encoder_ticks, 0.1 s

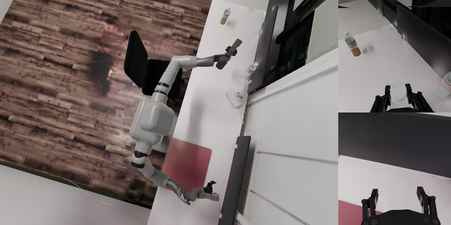R joints 14 22 10 -94 -1 53 38, 579 -315 209, 79 25 -56, 30 -95 -1, 72. L joints -12 68 -7 -84 -90 27 67, 420 764 350, 35 83 -43, 92 -38 0, 29. Camera 138 -68 1486, -5 16 -99, 96 29 0
2210,2304,2156,980,2037,2645,2479,72,1913,2820,1973,1093,1024,2355,2816,29

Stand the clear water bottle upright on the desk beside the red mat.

2200,2293,2144,973,2044,2621,2489,72,1902,2808,2000,1001,1008,2379,2803,0
